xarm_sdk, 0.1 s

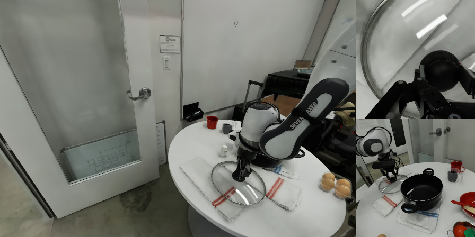R 556 176 67, -1 1 -100, -71 70 2, 45. Camera 346 692 602, 71 -52 -47, -58 -81 2
arm.set_servo_cartesian([555.6, 175.9, 67.0, 179.1, -0.3, -134.5])
arm.set_gripper_position(458)

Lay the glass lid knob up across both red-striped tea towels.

arm.set_servo_cartesian([561.8, 175.1, 65.9, 179.9, -0.2, -135.5])
arm.set_gripper_position(49)
